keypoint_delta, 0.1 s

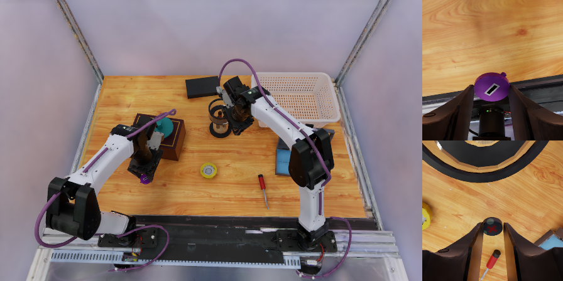R 86 846 542, -16 93 32, 87 -1 48, 23. L -245 875 369, 2 100 8, 96 1 -28, 41. Camera 976, -1 86 50, 100 2 0

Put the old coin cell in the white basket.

R536483518527498521487498496 L500500500461500512539500489
